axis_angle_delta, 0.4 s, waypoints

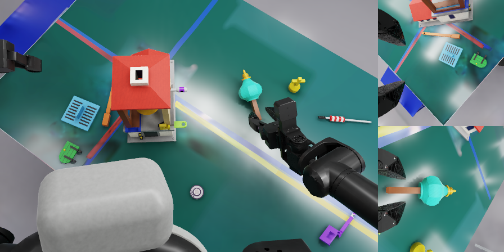R 457 -305 55, 68 26 -69, 37 -93 1, 40. L 428 302 333, 26 3 -97, -9 100 0, 63. Camera 78 -111 1114, 29 2 -96, 6 -100 0

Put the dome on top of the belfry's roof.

right position: 2.6 0.9 -3.2; rotation: 0.01 0.75 -0.67 0.7; gripper: 3.9
left position: 0.0 0.0 0.0; gripper: 6.3
